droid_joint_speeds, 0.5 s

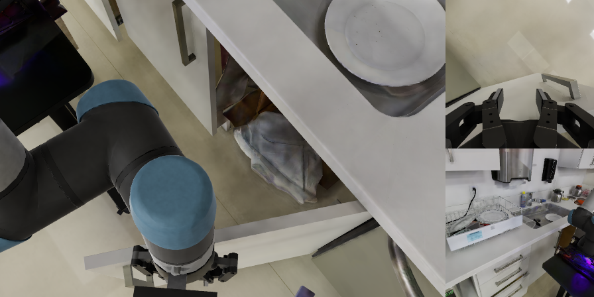R joints -201 -55 120 -163 -96 36, 550 -94 -46, 10 -16 -98, -84 -55 0, 45. Camera 610 -92 662, -18 24 -95, 79 61 0

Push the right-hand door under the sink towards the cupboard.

[-0.01, 0.01, 0.02, 0.08, 0.10, 0.08, 1.00]
